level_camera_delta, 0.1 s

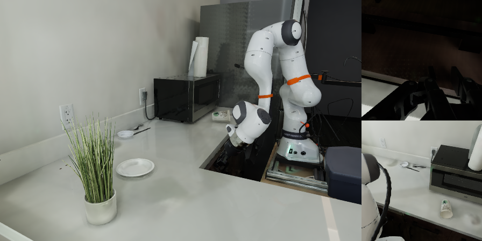R 179 495 983, -42 80 42, -43 24 -87, 26. Camera 447, 0 27 96, 100 0 0

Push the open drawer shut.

R473502507503499501499
